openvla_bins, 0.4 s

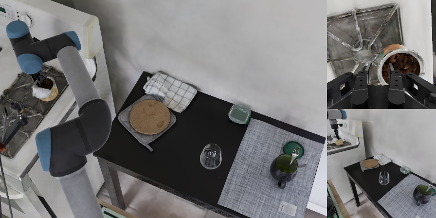R -511 -119 1696, 0 55 83, 80 50 -34, 30. Camera 1615, 0 -55 -84

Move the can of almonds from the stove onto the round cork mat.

128 129 130 128 128 128 90
